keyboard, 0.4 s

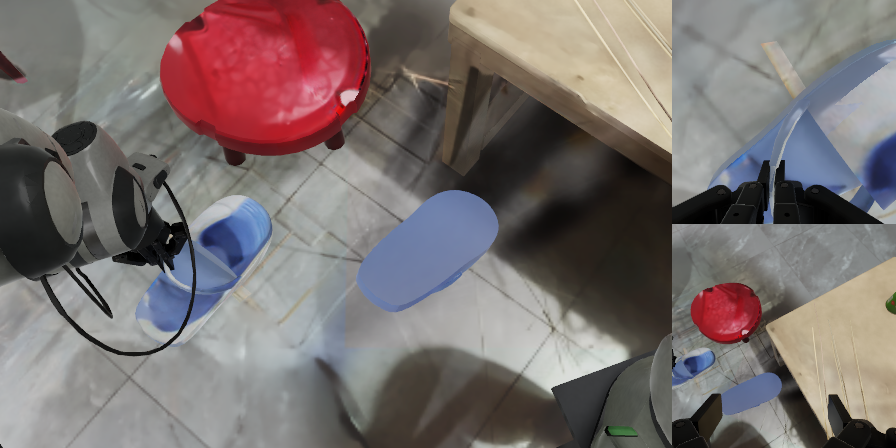R 229 443 439, -17 88 44, 95 2 32, 88. L -381 1177 404, 9 98 -15, 95 -4 30, 8. Camera 1255, -7 93 37, 100 8 0

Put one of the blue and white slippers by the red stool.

L> d1 r1 q1 z37
